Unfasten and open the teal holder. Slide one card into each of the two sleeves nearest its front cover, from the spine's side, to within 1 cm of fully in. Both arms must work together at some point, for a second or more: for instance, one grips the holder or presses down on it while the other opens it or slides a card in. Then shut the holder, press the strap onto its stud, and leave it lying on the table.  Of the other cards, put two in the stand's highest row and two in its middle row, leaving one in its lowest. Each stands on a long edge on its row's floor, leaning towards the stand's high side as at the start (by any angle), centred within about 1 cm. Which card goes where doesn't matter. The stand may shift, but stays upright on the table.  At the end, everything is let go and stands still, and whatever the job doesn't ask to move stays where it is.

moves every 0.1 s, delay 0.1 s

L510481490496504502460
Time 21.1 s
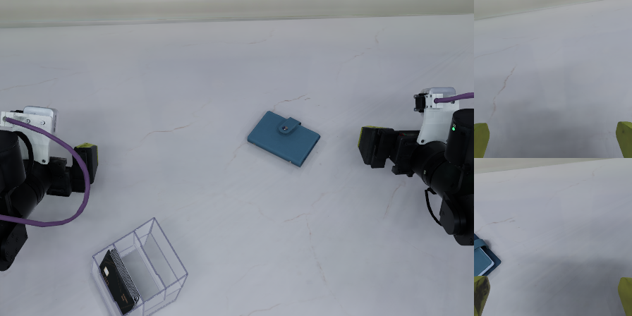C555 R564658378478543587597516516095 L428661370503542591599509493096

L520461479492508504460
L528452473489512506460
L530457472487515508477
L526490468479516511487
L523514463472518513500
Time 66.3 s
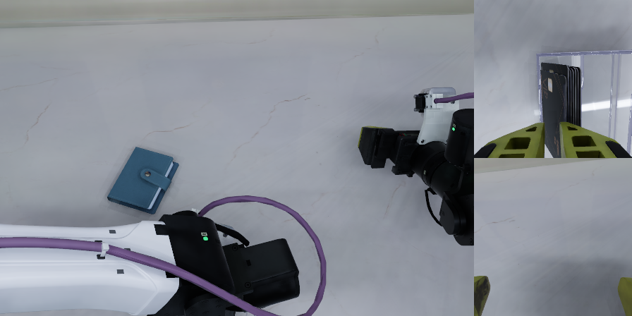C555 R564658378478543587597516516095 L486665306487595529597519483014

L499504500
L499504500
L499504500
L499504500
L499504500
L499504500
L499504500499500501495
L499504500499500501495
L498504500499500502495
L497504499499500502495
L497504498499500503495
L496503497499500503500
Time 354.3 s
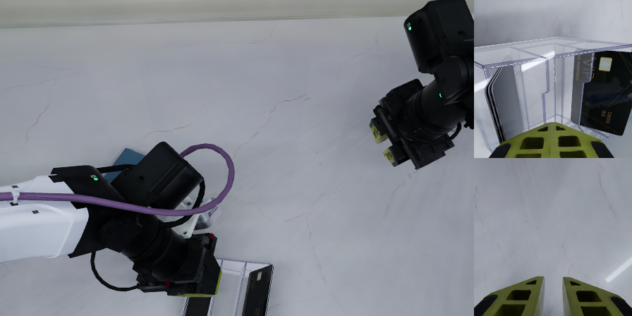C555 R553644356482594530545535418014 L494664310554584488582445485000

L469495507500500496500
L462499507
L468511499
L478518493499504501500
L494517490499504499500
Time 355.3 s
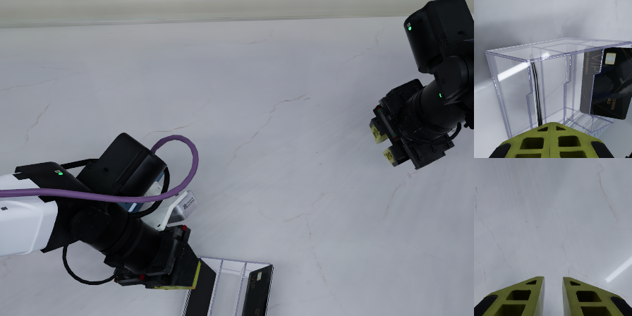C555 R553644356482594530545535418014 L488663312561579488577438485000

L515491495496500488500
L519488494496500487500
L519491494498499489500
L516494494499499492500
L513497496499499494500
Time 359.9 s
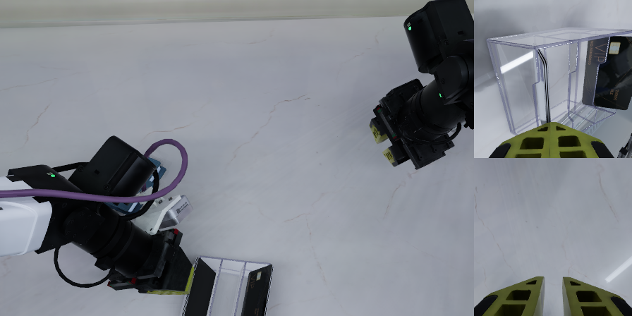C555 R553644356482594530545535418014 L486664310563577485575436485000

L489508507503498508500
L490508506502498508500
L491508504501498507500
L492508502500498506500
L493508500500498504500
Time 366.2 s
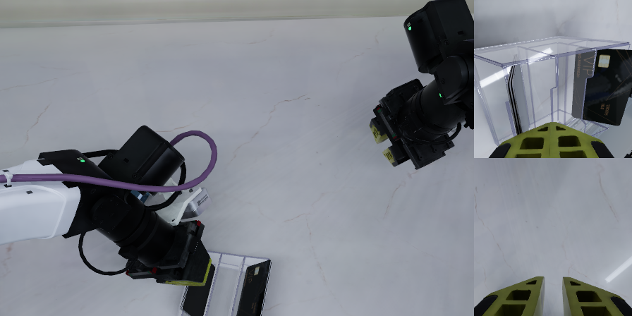C555 R553644356482594530545535418014 L491663313557581485579441484000

L498509499498499503500
L498509499498500502500
L498506500
L498505500
L498505500
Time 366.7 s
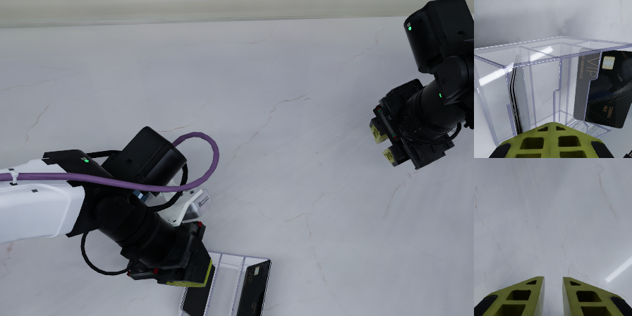C555 R553644356482594530545535418014 L491664313557581484580441485000

L497505500
L497505500
L497505500
L497505499
L497505499
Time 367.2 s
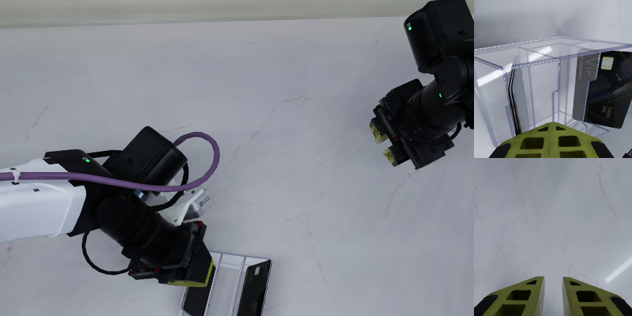C555 R553644356482594530545535418014 L491664313557580484579441485000

L496505499
L496505499
L497500499500499501500
L498496499501498501500
L496493500502497500500
L493490500503497499500
L484490502505496498500
L476490504506495498500
L473491506507495498500
L475492507508496498500
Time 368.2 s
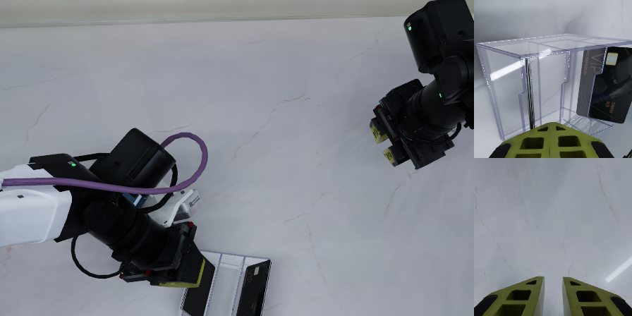C555 R553644356482594530545535418014 L488664313558580487579441488000

L482494503507499498500
L486498501505500499500
L489500501504501500500
L491499501504502500500
L493500501503502500500
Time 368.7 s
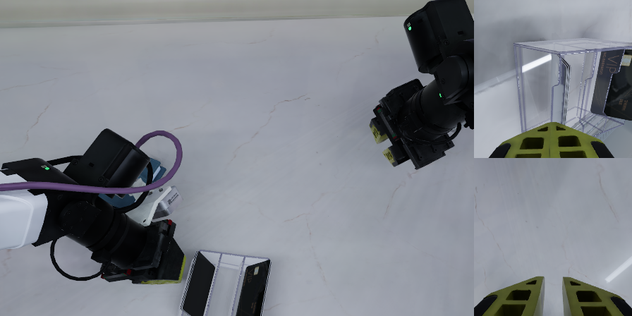C555 R553644356482594530545535418014 L482664315558581491580441489000

L494503500502503501500
L495504500501503501500
L496507499500503502500
L498506500500503502500
L498502500
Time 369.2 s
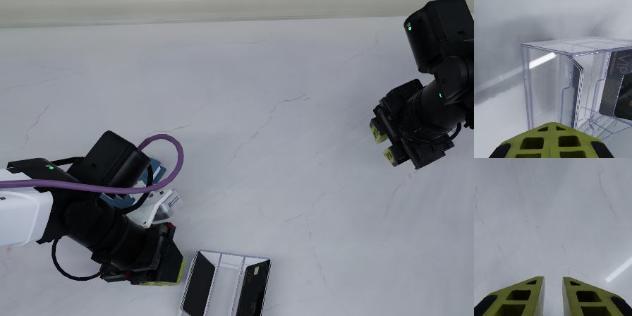C555 R553644356482594530545535418014 L482667314557582489581442487000

L499498501
L500494502503501499500
L500494502503501499500
L500494502503501499500
L500494502503501499500
L500494502503501499500
L500494502503501499500
L500494502
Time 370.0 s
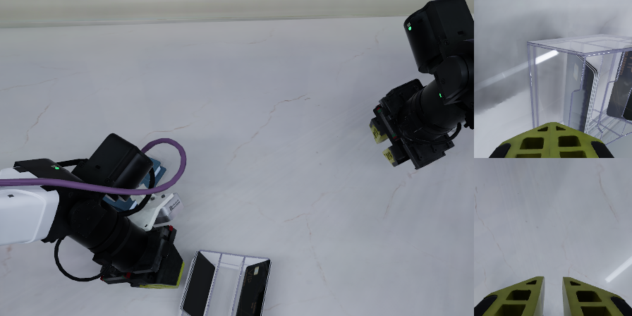C555 R553644356482594530545535418014 L481669314555582488581443487000

L500495501
L500497501
hold
hold
hold
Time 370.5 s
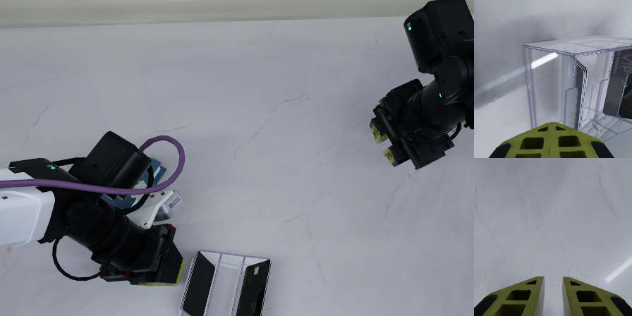C555 R553644356482594530545535418014 L481667315556582489581443485000

L503498500
L506498500499500500500
L510497499498501500500
L512499497497501500500
L514502493495501501500
L513506491494501502500
L509507493493500503500
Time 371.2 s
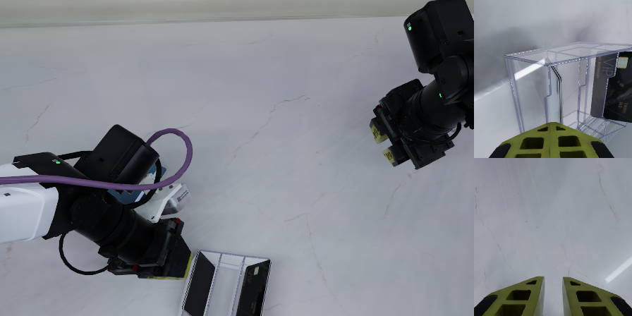C555 R553644356482594530545535418014 L485665316557581490579442481000

L508506494494499502500
L508506494494499502500
L509506492494499502500
L510507493493499503500
L511506493493499503500
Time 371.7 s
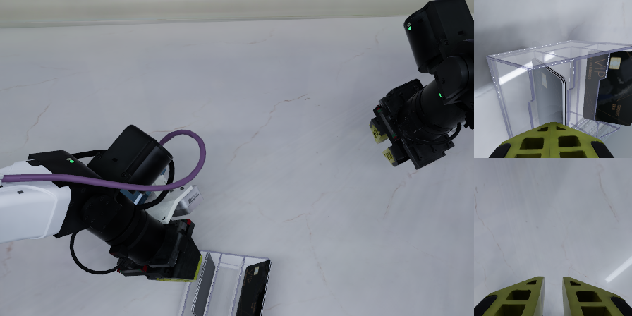C555 R553644356482594530545535418014 L488664315557581488579442481000

L508507494494499503500
L504507494494499503500
L501508494495499503500
L501508495495499502500
L501508494495499502500
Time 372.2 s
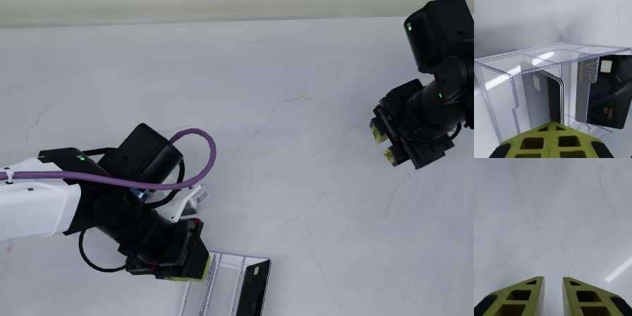C555 R553644356482594530545535418014 L490664315557581486579441481000

L501508494495499502500
L501507494496499502500
L501504496497499501500
L500502498
L499502499
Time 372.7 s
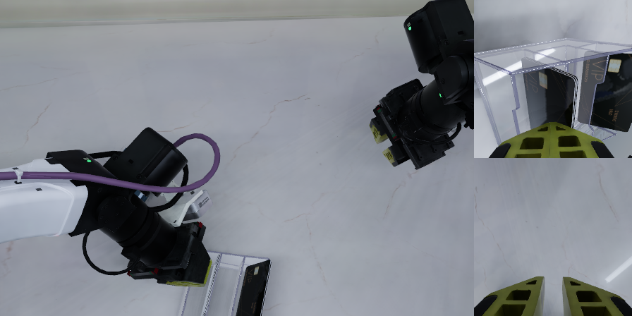C555 R553644356482594530545535418014 L491666314555582484580442484000

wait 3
L499497498500500499500
L498494498501499498500
L498488498502498497500
L498482499503497496500
L500477499504497495500
L501476498504497494500
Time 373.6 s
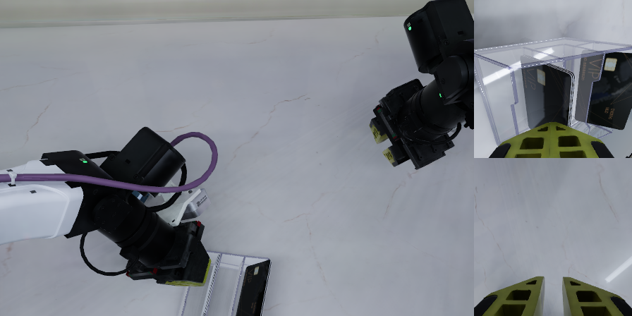C555 R553644356482594530545535418014 L491664314557581486580441486000

L506484496502499496500
L510491494500501498500
L514496493499503500500
L516497496499504500500
L515496499
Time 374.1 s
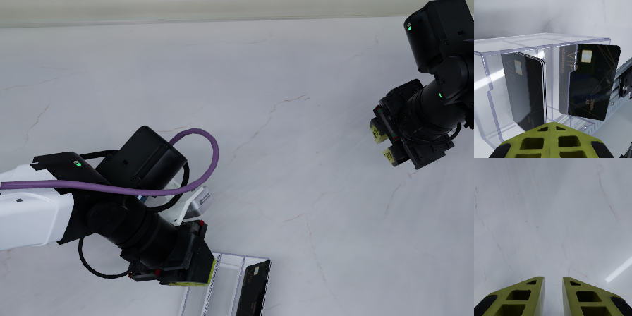C555 R553644356482594530545535418014 L493660312559580486578440485000

L513496500500502499500
L512495500
L513496501500501499500
L514495501500502499500
L514495501
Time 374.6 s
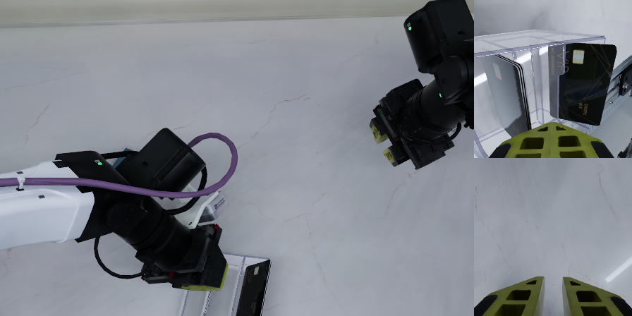C555 R553644356482594530545535418014 L497661310557580483579441484000

L512495501
L508495501
L507494503
L506494504
L506494504
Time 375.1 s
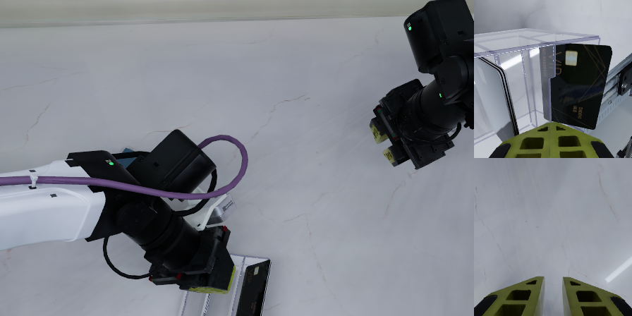C555 R553644356482594530545535418014 L499661310556580481579441484000

L506494504
L505495504
L503497503
L502499502
L502499501
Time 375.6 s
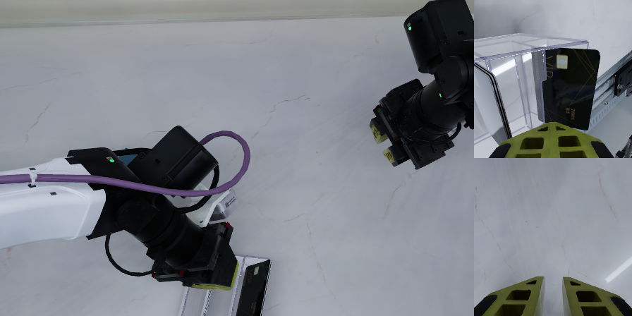C555 R553644356482594530545535418014 L500660310558580482578440483000

hold
L501499502
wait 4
L500501501499500501500
L500502500
L500503500
L499504498
L498505498499501501500
L497507499499501502500
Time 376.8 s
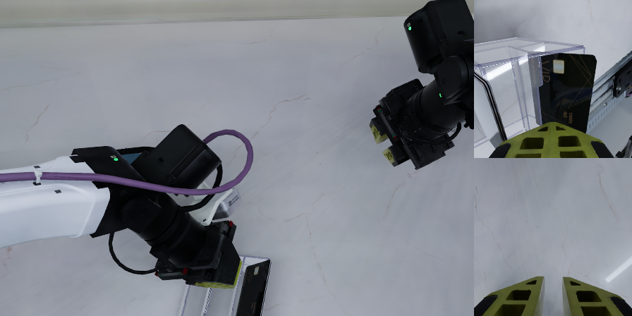C555 R553644356482594530545535418014 L501660311557580482578440483000

L494508499
L491507500
L489508500
L487510500500502502500
L484512500
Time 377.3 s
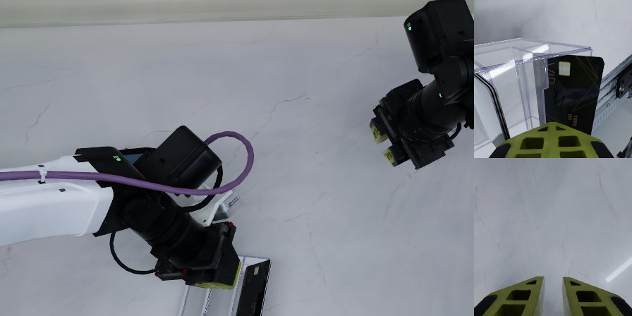C555 R553644356482594530545535418014 L500661311557580482579440483000

L483515498499502503500
L481515496499501503500
L481513495499501503500
L480508496500500501500
L478505498501499501500
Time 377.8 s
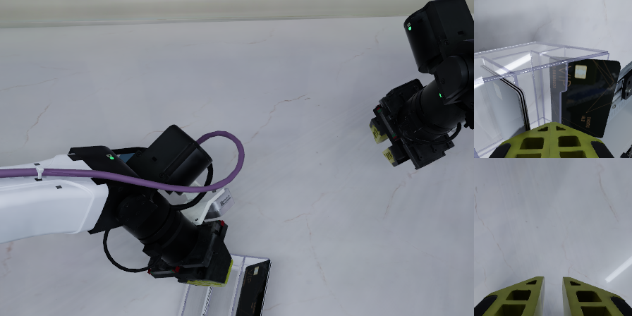C555 R553644356482594530545535418014 L498663313557580482579441483000

L475505499
L474506499502499502500
L474506498502499502500
L474506496502499502500
L478500495503498501500
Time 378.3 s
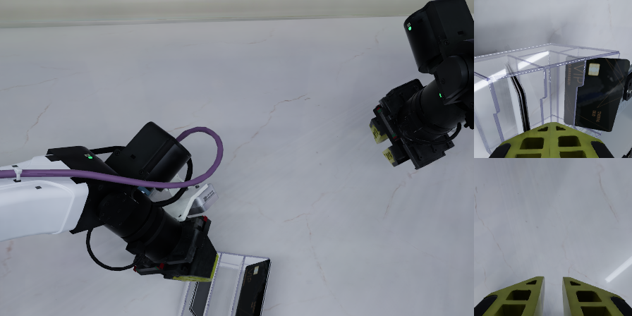C555 R553644356482594530545535418014 L493663315558580485578440484000

L482493495504498499500
L487483496505497497500
L490478497505495496500
L491486496503496498500
L490496494500497500500
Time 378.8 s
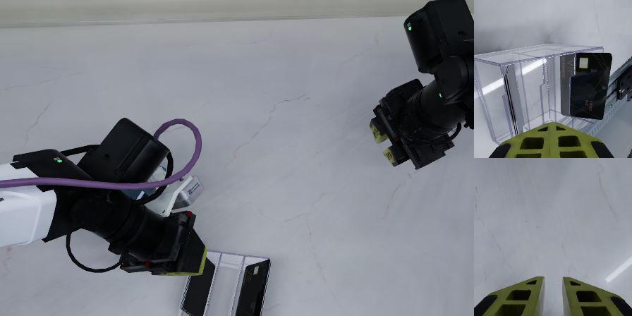C555 R553644356482594530545535418014 L490657315563577492575437482000

L489505494498498503500
L489507494498498503500
L489506494498498503500
L489506494498498503500
L491505495498498503500
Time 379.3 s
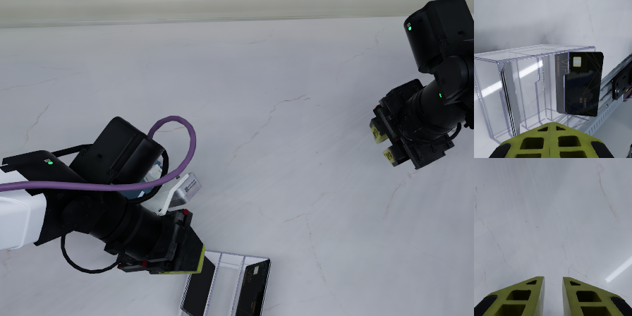C555 R553644356482594530545535418014 L490656315563577493575437483000

L494502497
L497500498
L498500499
hold
hold
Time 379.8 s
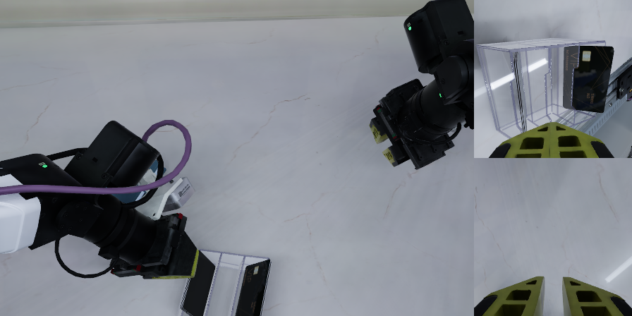C555 R553644356482594530545535418014 L488657314562578493577438485000

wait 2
L499502500501501507526
L498503500502502514526
L498503501502502520518
L500503503503503522500
L498507502502503525500
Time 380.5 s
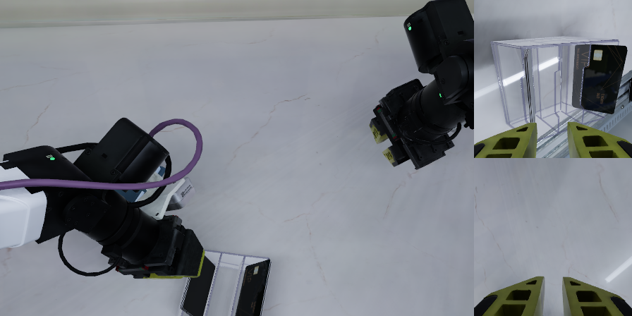C555 R553644356482594530545535418014 L487657314552585494584448483025

L494509501501502527500
L494511500501502523500
L493512500501501519500
L494514499500501513500
L497513500500501508500
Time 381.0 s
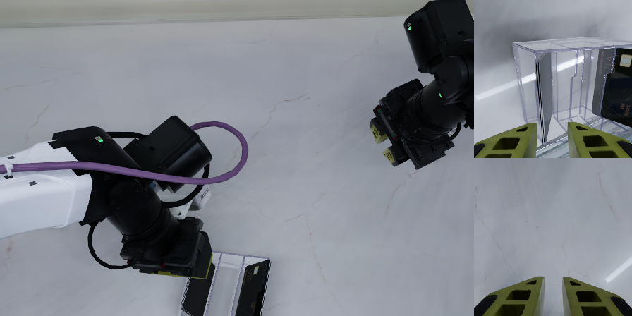C555 R553644356482594530545535418014 L486660314530595495593470480025

L501511501500501504500
L503511501500501503500
L503514500
L503517499
L503515499
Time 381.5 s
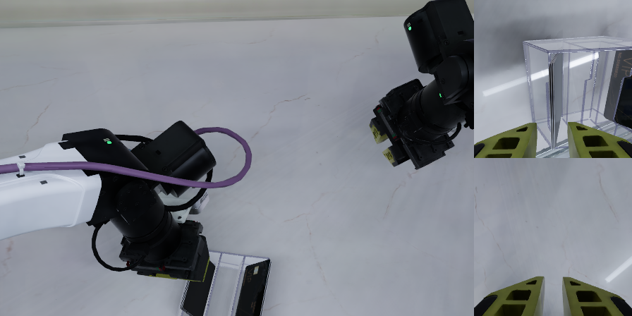C555 R553644356482594530545535418014 L484662314526596494594474481025

L504512500
L505509500
L505508500
L504508500
L503507499
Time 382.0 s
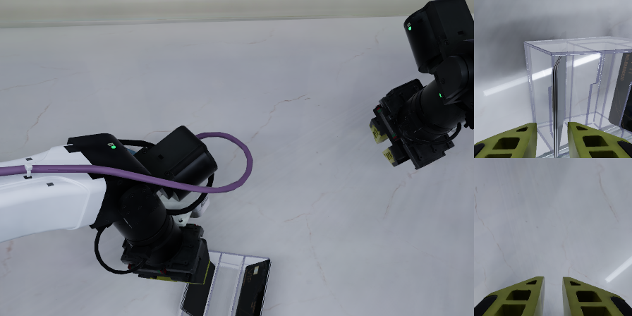C555 R553644356482594530545535418014 L485664314525597494595474480025

L502504500
hold
hold
hold
hold
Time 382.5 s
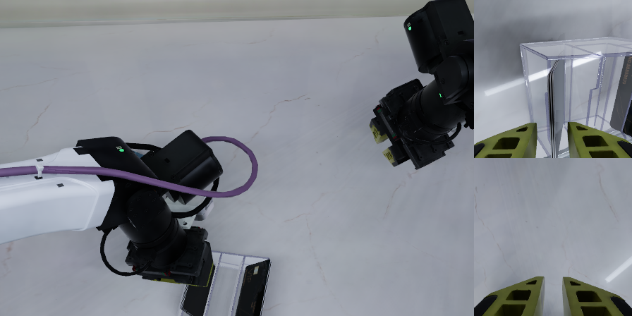C555 R553644356482594530545535418014 L485666314524597494595475480025

hold
L504500499
L508501498
L513500497
L516498499
L519494501
L522491503502498497500
L522491504502498497500
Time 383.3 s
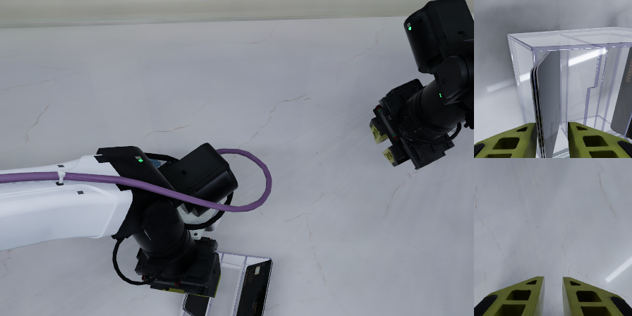C555 R553644356482594530545535418014 L488668311521597492595478479025

L521491504502498497500
L517490505502499497500
L515489504502499497500
L512485505502499499500
L510481505502499501500
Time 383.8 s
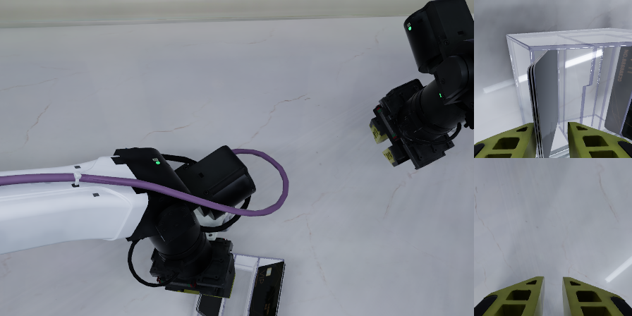C555 R553644356482594530545535418014 L493667311522597493595477480025

L508479504504499508500
L503480501504499516500
L499487499504499522500
L493493499504499525500
L487499499504498524500
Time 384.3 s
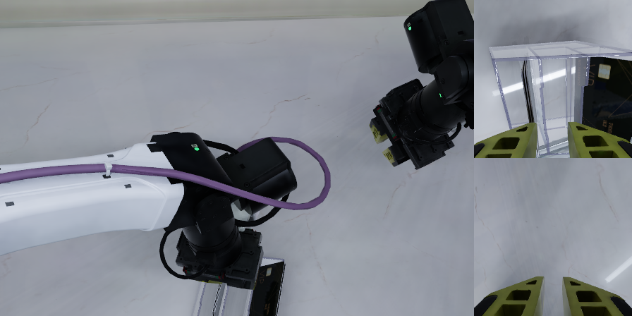C555 R553644356482594530545535418014 L500661313513599499597487477025

L485501499504498522500
L485500500503498516500
L488499501502498510500
L488498501500498507500
L490498500500498506500
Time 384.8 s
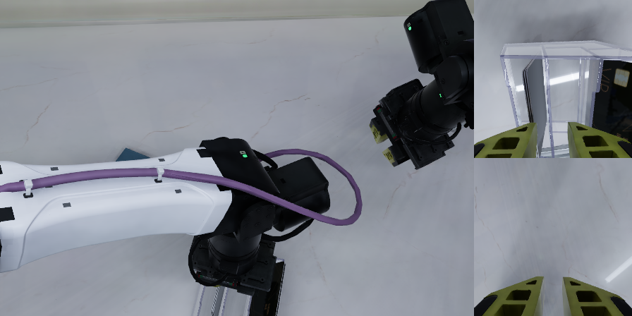C555 R553644356482594530545535418014 L499663312495600502597505478025

L491498500499499505500
L492498500499499505500
L493498500499499504500
L493498500499499504500
L494497500499499503500
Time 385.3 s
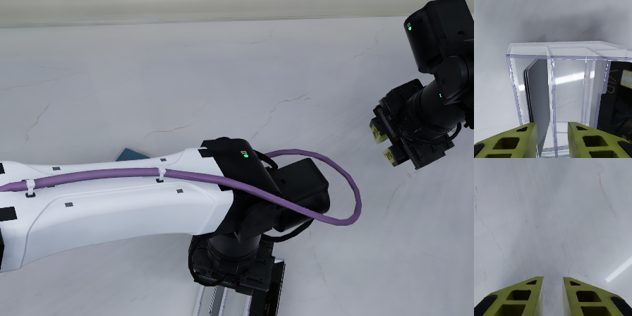C555 R553644356482594530545535418014 L498663312493600502597507479025

L495497500
L498497500
L500498501
L501498501
L501498501
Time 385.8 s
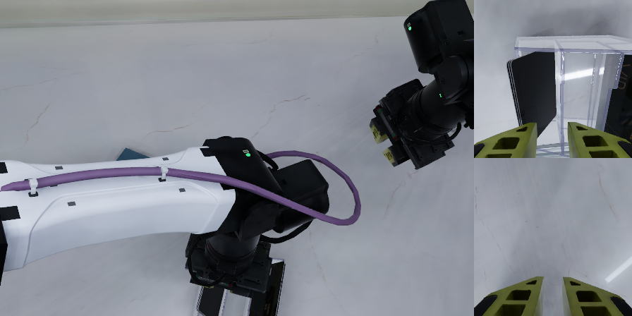C555 R553644356482594530545535418014 L497663312490600501597510479025

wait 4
L498496503500499495500
L494494506499499490500
L490494506497499483500
L489494505496500477500
L494494503495502473500
L500496502495504471500
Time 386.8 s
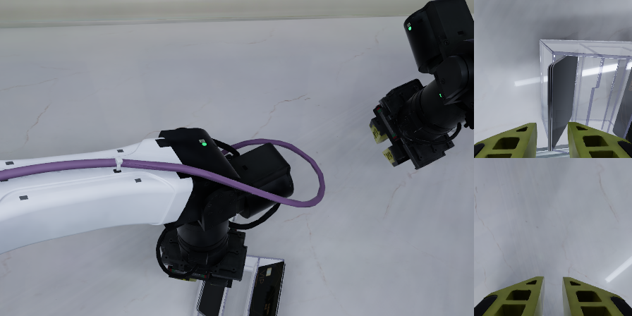C555 R553644356482594530545535418014 L490662314500600499599500484025

L506499501496505471500
L509502500496505471500
L515503499498506476500
L518503500499506480500
L519501500501506484500
